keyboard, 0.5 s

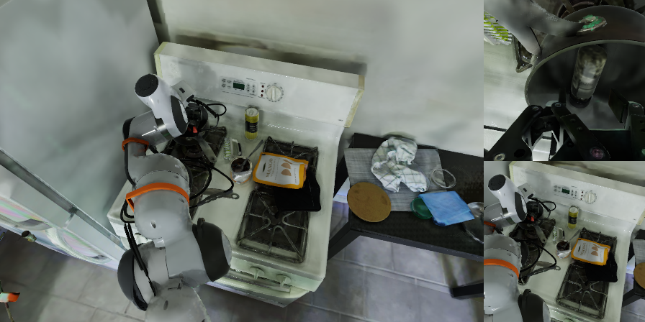R -201 779 694, 15 88 44, -99 11 12, 52. Camera 891, 0 84 54, 100 0 0

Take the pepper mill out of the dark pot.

> d3 f37 w6
